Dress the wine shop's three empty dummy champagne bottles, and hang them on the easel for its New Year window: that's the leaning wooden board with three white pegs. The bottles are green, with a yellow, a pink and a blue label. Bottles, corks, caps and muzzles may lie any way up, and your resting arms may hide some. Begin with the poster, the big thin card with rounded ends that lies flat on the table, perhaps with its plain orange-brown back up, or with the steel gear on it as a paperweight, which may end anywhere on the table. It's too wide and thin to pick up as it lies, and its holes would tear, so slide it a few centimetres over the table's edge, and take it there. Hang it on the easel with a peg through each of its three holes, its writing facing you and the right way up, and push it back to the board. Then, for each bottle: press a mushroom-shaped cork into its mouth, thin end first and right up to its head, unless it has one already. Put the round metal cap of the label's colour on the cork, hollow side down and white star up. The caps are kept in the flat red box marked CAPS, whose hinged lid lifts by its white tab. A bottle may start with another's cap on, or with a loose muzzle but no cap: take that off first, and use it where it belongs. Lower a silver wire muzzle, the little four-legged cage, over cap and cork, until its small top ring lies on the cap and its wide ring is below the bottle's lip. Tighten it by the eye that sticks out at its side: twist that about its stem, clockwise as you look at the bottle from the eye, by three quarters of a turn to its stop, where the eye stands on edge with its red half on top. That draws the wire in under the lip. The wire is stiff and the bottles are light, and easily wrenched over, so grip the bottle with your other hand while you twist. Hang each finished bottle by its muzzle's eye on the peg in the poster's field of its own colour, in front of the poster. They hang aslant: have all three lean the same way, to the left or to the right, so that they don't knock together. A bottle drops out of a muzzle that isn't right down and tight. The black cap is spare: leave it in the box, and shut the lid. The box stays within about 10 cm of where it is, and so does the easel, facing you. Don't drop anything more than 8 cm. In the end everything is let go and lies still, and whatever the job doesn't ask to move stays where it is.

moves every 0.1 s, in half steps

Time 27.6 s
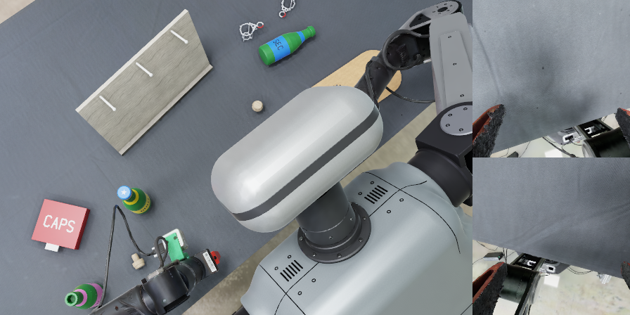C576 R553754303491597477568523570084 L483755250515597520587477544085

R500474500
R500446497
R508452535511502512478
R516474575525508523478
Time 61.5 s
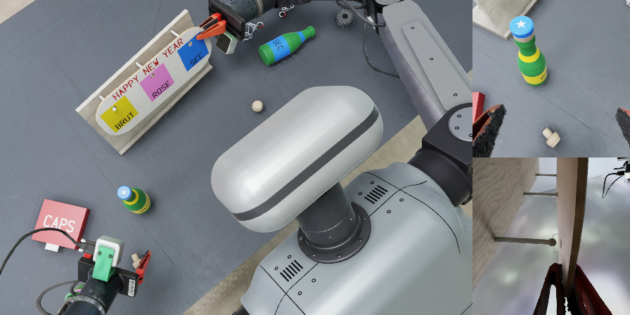C576 R482713370424477439565474429002 L449721258519572567596499473085

R491500505
R491500505
R491500505
R489502507
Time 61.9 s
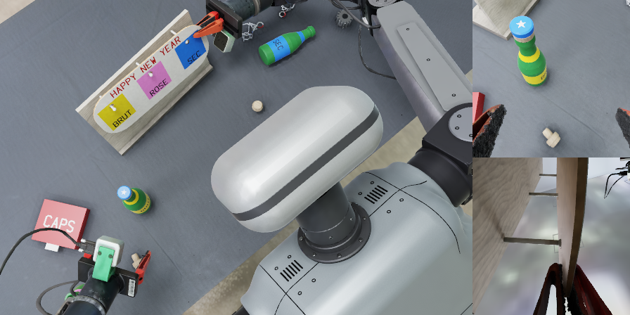C576 R480713371424477439565474429002 L449721258519572567596499473085

R489502507
R488502506
R487504507
R485506509
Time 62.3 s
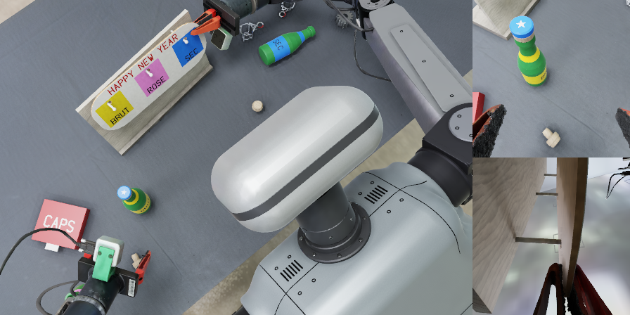C576 R479714373424477439565474429002 L449721258519572567596499473085

R489504504
R491502498
hold
hold
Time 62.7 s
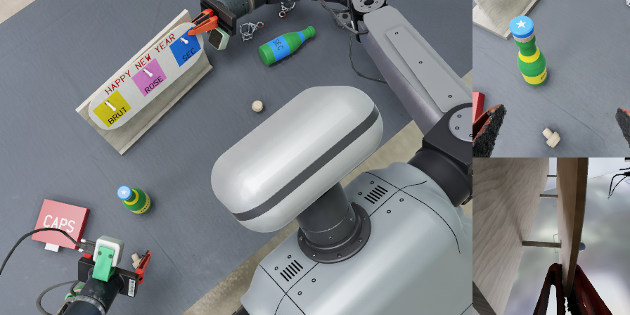C576 R477715373424477439565474429002 L449721258519572567596499473085

hold
hold
R502500501500500500514
R502500501500500500511
R499500502500500500506
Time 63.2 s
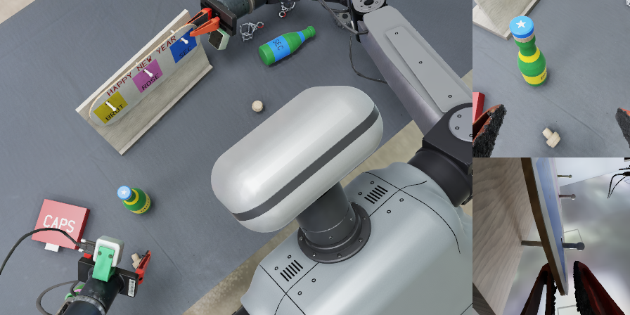C576 R477715373424477439565474429013 L449721258519572567596499473085

hold
hold
hold
hold
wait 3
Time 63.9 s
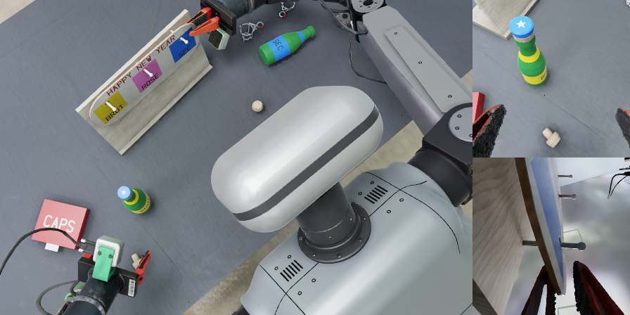C576 R477715373424477439565474429012 L449721258519572567596499473085

R508502506 L498500512502500501460
R516504513 L500500523503500503460
R529510524 L499500536503502505460
R540516533 L499500543502502507460
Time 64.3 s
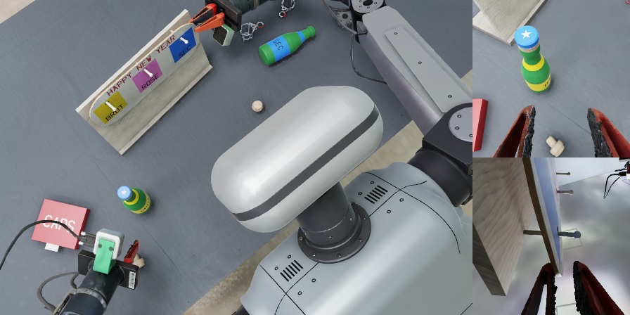C576 R481715377425477438566475429012 L448721263517571568597501474031

R542518534491504492500 L500498551504502508462
R536516529481504485500 L500496557505500509478
R539516522465504477500 L503496559507500511500
R539512524453508469500 L508496560508500509500
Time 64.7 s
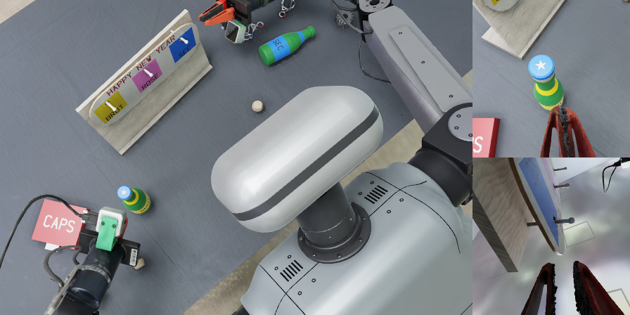C576 R486716380422475443562455436012 L447721273511569571597508477000

R545514524450510467500 L512498559508500506500
R545514524451510465500 L512498559508498506500
R546514519451510465500 L513498560508496506500
R544510515451512465500 L515498561509496505500
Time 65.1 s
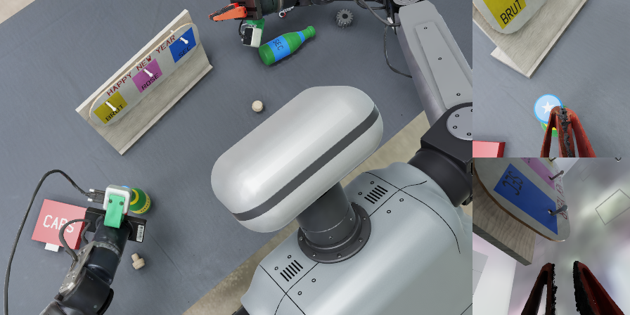C576 R490717382415476454547425453012 L448720283506567574597513481000

R546510509451512465500 L519498559510496503500
R549510506452512466500 L517500558510496503500
R550512505452512464500 L520502555510494500500
R551512500452512464500 L521502556511492499500
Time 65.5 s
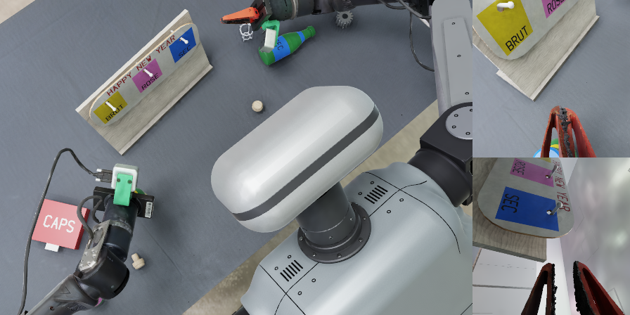C576 R496718382407483466523404483012 L450719294501561580598516487000

R552508496454514465500 L524502556511494499500
R553508492454516465500 L527502556511494499500
R555508486452516464500 L525502554513492497500
R559508484452516464500 L527502556513492497500
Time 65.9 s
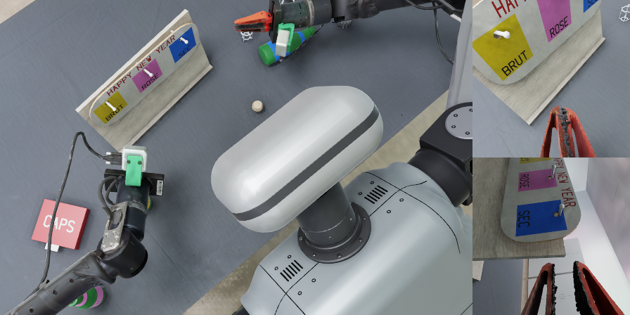C576 R503719379402497478499401517012 L453719305496553584599516495000

R560506480454516465500 L525502554511490496500
R562506478455516466500 L528500554514490496500
R563504474455518466500 L530500555515488494500
R564502472457520465500 L528504554515488494500
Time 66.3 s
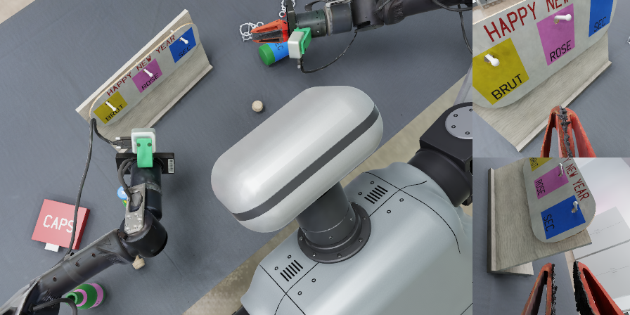C576 R513720373402514486480416550012 L456719316489545588599514505000

R566500466458520466500 L528502554514488496500
R567500465458520469500 L527504553515486494500
R572498458457522465500 L527502556515486494500
R576498454458524460500 L527504556515486494500
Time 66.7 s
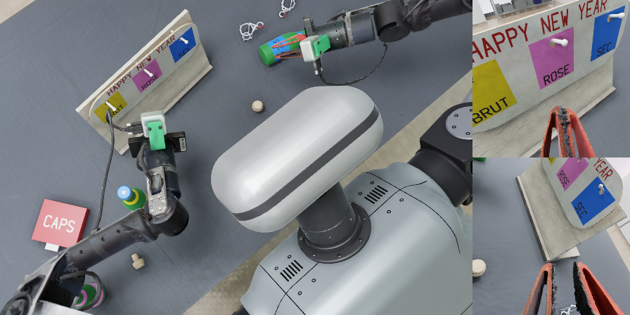C576 R524722364407534489470444577012 L460719326481536591598510517000

R579494451459530462500 L524500556516484493500
R579492451468530464500 L521504553516482493500
R581494445466528462500 L516504549514482496500
R584494442462530464500 L515504545514484496500
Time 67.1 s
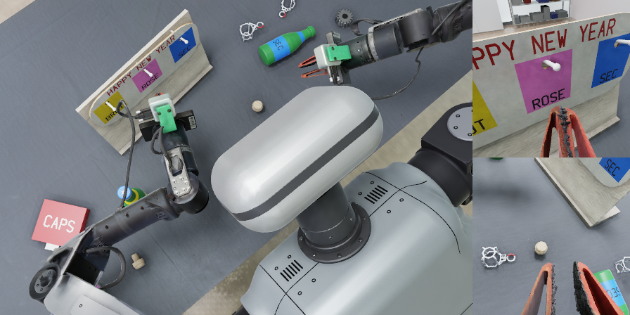C576 R539722352418556493477479595012 L462720337470527592595504530000

R574494447467530468500 L511502537511486496500
R569496453473528470500 L507506529508488496500
R541496474485516483500 L506502518506494499500
R518496494498506493500 L503502505
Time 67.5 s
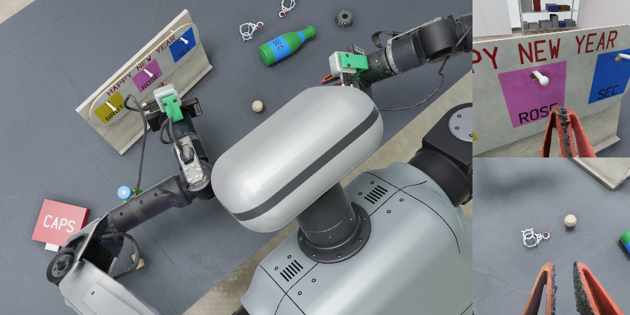C576 R550721342428569493492501600012 L463720343464521591593500537000

R507500501
hold
hold
hold
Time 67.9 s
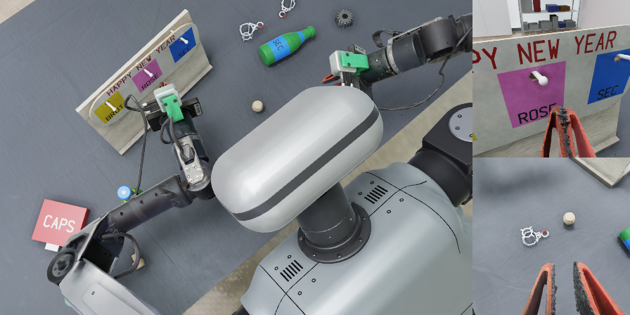C576 R550721342429570494493502600012 L463720343464521591593500537000

hold
hold
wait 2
L488502508
L475506518
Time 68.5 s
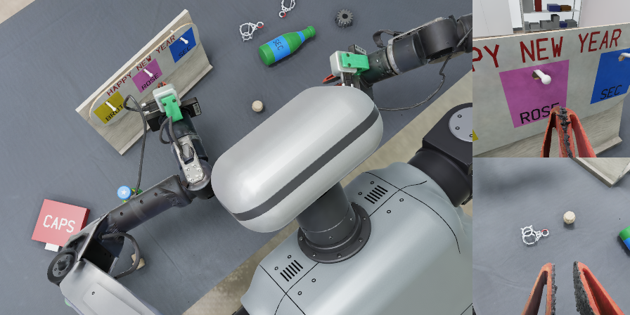C576 R551721342429570494493502600012 L462721344463521591593499538000

L470506522
L465504521499498502500
L473504517
L482504516
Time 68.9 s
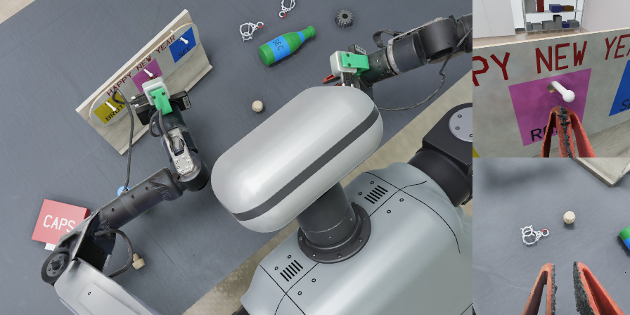C576 R551721342429570494493502600012 L456722348462521590592500539000

L487504516
L486502514
L489502514
L489502514
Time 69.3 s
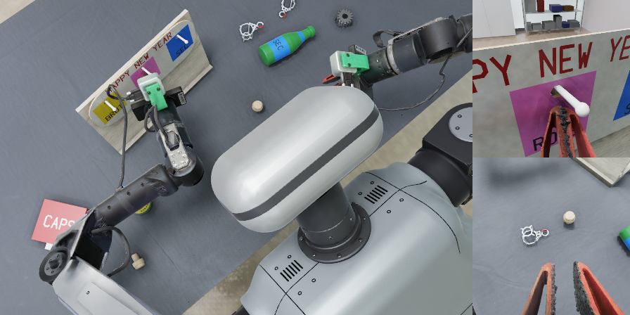C576 R551721342429570494493502600012 L454723350462521590592500539000

L490502512
L493502512
L496502512
L496502512
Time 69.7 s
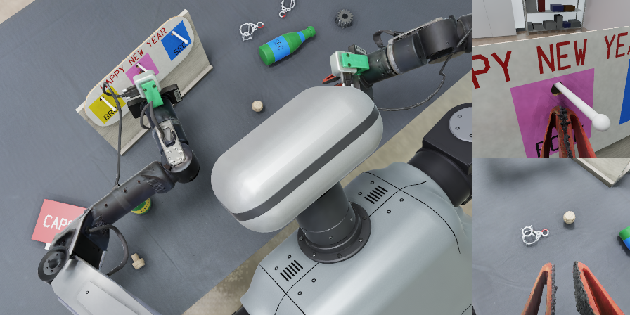C576 R551721342429570494493502600012 L452723352461521590592501539000

L498500509
L499498504
L497498503
L497498503
L499498504
L499498504
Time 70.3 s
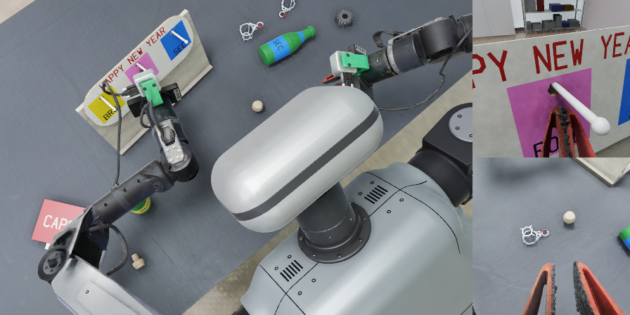C576 R551721342429570494493502600012 L452724353462521590592500539000

L497498503
L496498502
hold
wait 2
L514494486
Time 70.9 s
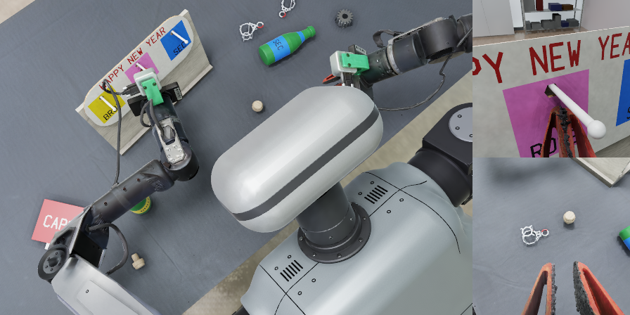C576 R551721342429570494493502600012 L452723353462522590592500539000

L528488471
L541488459501504496500
L543494453501508493500
L512508438495520483500
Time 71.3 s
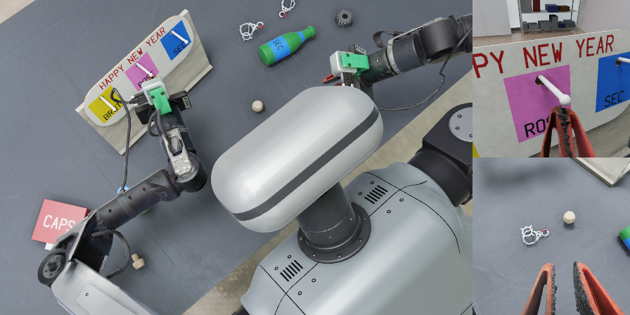C576 R551721342429570494493502600012 L459721346468522592594497534000

L484518425490530471500
L440522412480526468500
L421516410474522469500
L409506416477516471500
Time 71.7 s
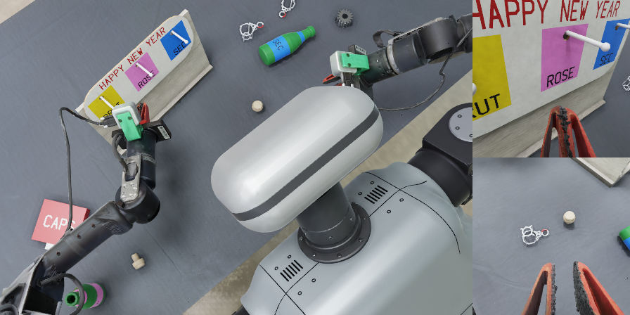C576 R551721342429570494493502600012 L451725331494540592596477516000

L401504419480512471500
L402512420487508474500
L402520420494502479500
L416536416497502485500
